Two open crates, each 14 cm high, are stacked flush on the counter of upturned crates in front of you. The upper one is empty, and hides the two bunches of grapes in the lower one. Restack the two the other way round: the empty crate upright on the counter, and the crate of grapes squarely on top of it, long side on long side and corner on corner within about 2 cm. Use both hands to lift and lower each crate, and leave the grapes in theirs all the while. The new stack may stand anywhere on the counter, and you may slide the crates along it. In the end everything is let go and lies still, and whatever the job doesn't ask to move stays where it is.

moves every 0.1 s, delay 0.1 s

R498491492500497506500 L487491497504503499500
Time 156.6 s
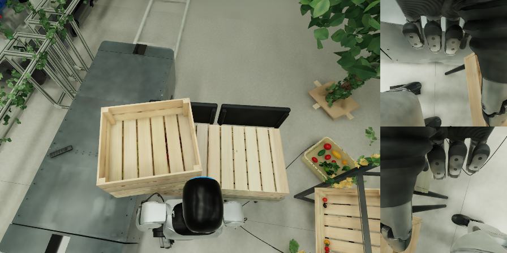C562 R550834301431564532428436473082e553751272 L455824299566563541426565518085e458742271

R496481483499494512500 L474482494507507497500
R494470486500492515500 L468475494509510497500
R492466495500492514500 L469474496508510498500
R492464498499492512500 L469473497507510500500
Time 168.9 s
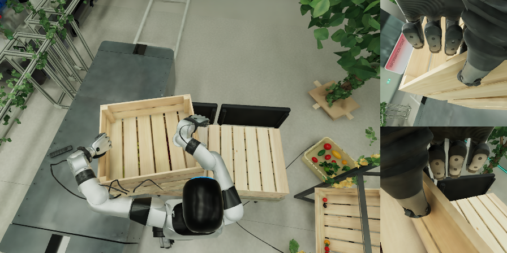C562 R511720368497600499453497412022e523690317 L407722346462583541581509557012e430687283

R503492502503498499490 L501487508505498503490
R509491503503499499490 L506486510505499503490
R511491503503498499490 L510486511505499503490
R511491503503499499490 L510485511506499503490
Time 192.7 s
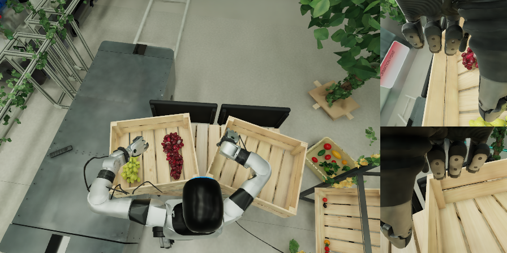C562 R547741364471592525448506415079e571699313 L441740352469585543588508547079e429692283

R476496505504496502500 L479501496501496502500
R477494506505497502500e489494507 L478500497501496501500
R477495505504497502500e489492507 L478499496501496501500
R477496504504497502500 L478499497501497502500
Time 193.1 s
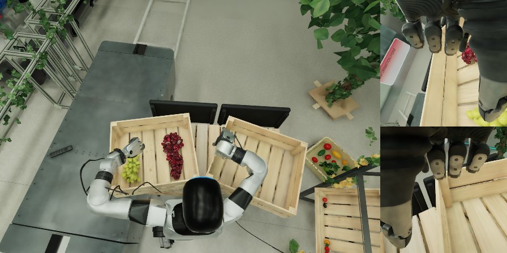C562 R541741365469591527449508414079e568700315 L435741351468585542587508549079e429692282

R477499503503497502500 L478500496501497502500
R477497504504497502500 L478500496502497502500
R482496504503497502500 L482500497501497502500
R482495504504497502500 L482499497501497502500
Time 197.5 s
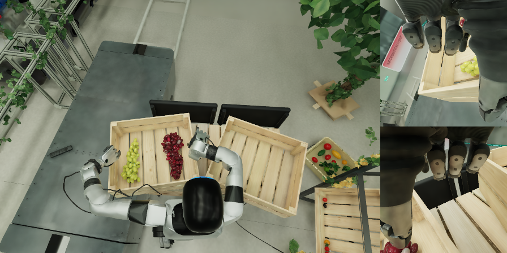C562 R510747368463587532455513412079e545706323 L407748342460583540580511559079e428697282

R498497502 L498498500
R498498500 L500499501
hold
hold
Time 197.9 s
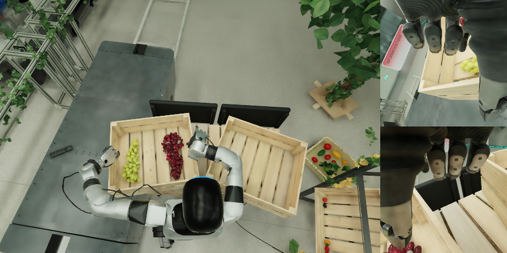C562 R510746368463587533456515412079e545705323 L406747342459582539580511559079e428697281

hold
hold
R501507500 L500506500
R502512500 L501512500
R502516500 L500515499
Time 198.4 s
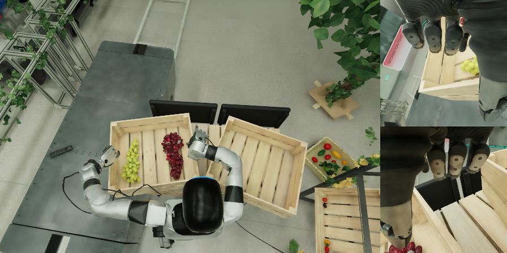C562 R510748368462587533456514411079e545706323 L407748343460582540580510559079e428698282

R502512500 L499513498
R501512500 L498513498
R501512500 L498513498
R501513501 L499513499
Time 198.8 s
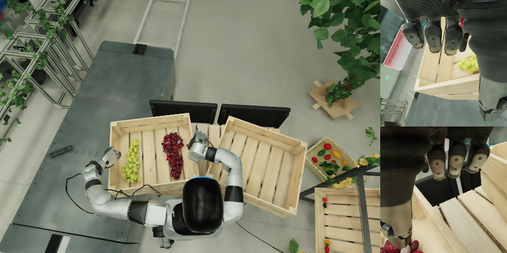C562 R510752367462587533456514411079e545708322 L407753342460582540580510560079e428701282

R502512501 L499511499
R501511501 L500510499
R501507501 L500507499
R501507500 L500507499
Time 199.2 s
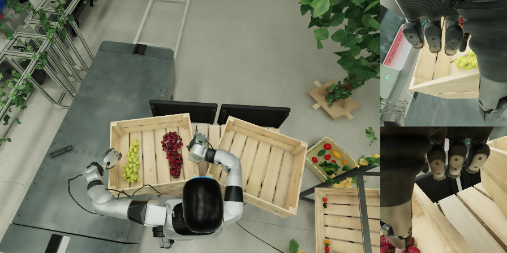C562 R510755368462587533456514411079e545710322 L407755342459582540579510560079e429703283

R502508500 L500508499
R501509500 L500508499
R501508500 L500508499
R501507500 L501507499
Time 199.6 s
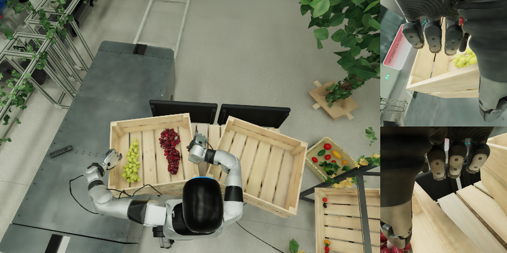C562 R510757368462587533456514411079e545711322 L406758342459582540579510560079e429705283

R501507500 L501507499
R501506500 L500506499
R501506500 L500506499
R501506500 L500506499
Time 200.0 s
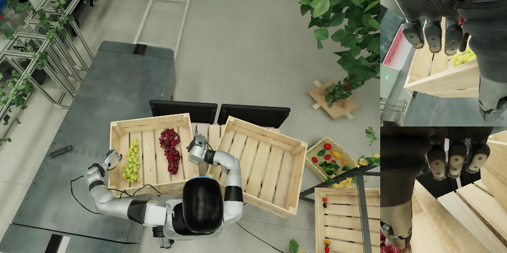C562 R510758368462587533456515411079e544712322 L406759342459582540579510560079e429706284

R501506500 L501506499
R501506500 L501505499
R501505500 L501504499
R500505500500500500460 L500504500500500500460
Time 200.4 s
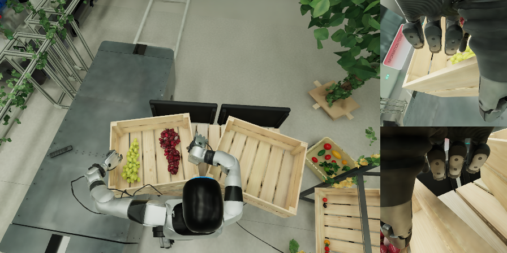C562 R510759368462586533456515411079e544713322 L406760342459582540579510560079e430707284

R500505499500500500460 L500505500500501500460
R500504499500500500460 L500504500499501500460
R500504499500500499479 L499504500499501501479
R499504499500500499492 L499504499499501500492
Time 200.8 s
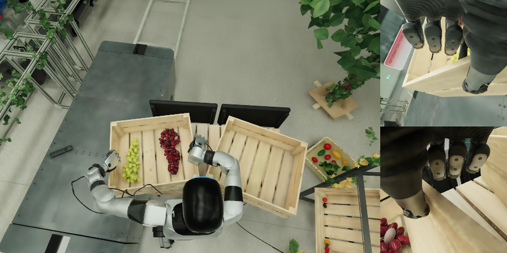C562 R509760368461586533455514412027e544713322 L406761343459582541579510560023e430708285

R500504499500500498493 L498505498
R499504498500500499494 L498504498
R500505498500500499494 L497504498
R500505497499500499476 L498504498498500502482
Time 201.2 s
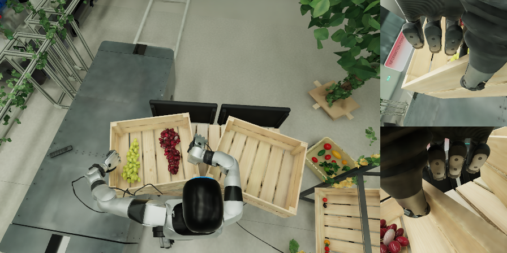C562 R509760368462586534454515412026e543714322 L406761343461582542580508559019e431709286

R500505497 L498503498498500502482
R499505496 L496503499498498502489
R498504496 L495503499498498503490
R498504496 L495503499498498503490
